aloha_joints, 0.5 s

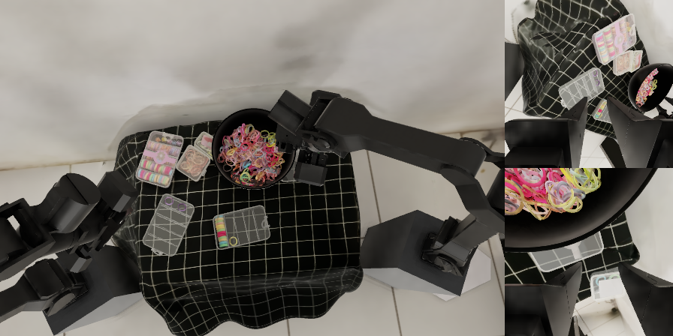R joints -10 105 74 -52 16 -22, 262 -155 56, 29 -8 -95, 91 -29 30, 43. L joints 8 49 47 -62 0 -96, 118 237 142, 27 -36 -89, 60 -66 45, 24. Camera -2 6 829, 27 -2 -96, -9 -100 0
[0.143, 0.849, 0.821, -1.075, -0.003, -1.669, 0.28, -0.167, 1.827, 1.291, -0.912, 0.276, -0.391, 0.50]

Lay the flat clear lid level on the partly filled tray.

[0.143, 0.849, 0.821, -1.075, -0.003, -1.669, 0.28, -0.127, 1.813, 1.225, -0.805, 0.273, -0.353, 0.51]
